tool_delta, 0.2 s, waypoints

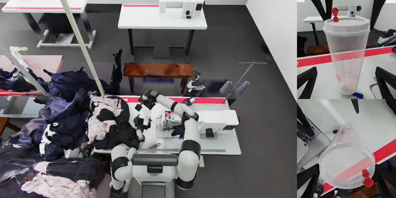R -18 1129 629, 1 100 0, -75 0 66, 84. L -37 1191 562, 27 8 96, 96 -1 -27, 89. Camera 1349, 0 85 52, 100 0 0

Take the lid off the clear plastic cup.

R500500500500500500497 L501500502500500500499
